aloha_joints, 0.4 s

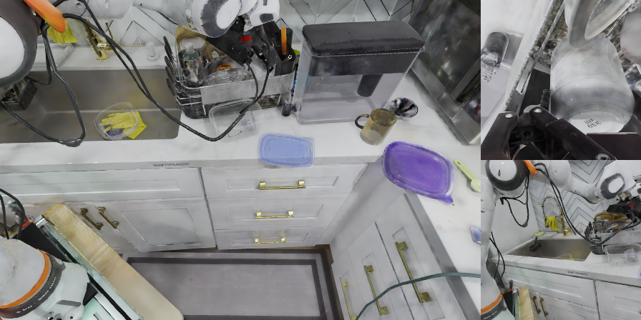R joints 5 26 -11 -90 3 141 9, 782 -78 127, 40 -10 -91, 26 97 1, 79. Camera 163 -448 569, 49 36 -79, 59 -81 0
[0.080, 0.457, -0.201, -1.562, 0.047, 2.457, 0.154, 0.91]

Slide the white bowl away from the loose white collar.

[0.073, 0.425, -0.214, -1.617, 0.038, 2.475, 0.152, 1.00]
